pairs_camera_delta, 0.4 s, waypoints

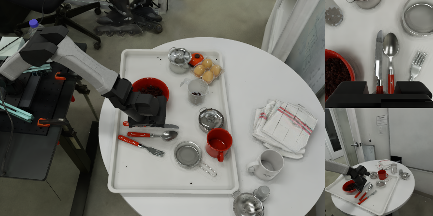R -82 59 1104, 38 38 85, -6 92 -38, 13. Camera 1030, 0 -52 -85

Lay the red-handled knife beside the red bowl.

position x=-1 y=-5 z=+26 rotation rx=+2.2 ry=+0.0 rz=-0.4 grip=-13
